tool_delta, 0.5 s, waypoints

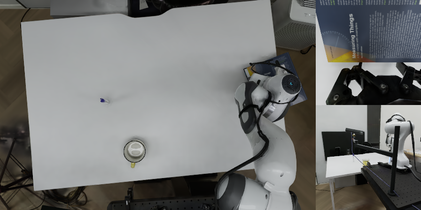R 449 1214 106, -1 100 0, 35 0 -94, 84. Camera 1237, 1 100 4, 100 -1 0

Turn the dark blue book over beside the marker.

R479502449500502506499
